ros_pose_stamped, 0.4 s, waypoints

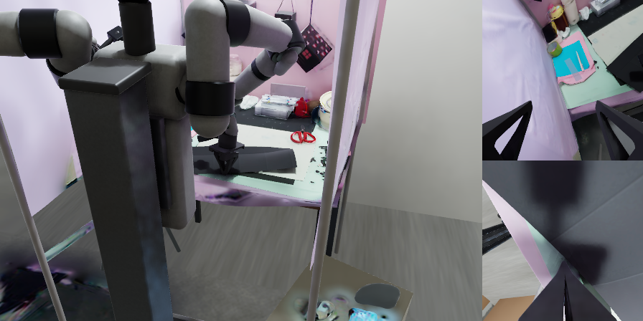R 316 -52 11, -14 6 -99, 92 -36 -15, 0. L 276 266 315, 78 2 -63, -30 -87 -40, 89. Camera -730 -434 720, 82 26 -52, 30 -95 0
right_pose: {position: {x: 0.3156, y: -0.0524, z: 0.0112}, orientation: {x: -0.823, y: -0.563, z: 0.039, w: 0.065}}
right_gripper: {position: 0.0000}
left_pose: {position: {x: 0.2763, y: 0.2657, z: 0.3153}, orientation: {x: -0.873, y: 0.229, z: -0.413, w: 0.121}}
left_gripper: {position: 0.0889}

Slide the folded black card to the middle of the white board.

right_pose: {position: {x: 0.3236, y: -0.0419, z: 0.0124}, orientation: {x: -0.824, y: -0.562, z: 0.039, w: 0.065}}
